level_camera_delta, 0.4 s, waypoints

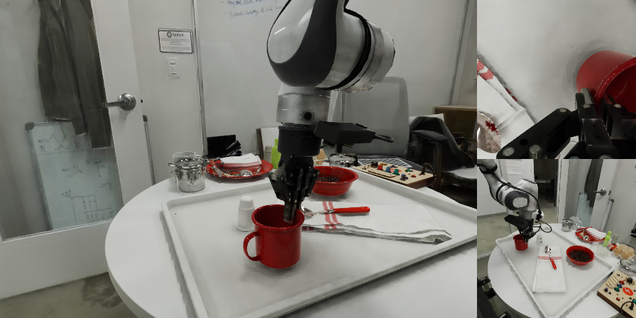R 90 229 449, -10 99 -12, -72 -15 -67, 7. Camera 311, -1 26 97, 100 3 0

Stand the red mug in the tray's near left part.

R493505505500499503538
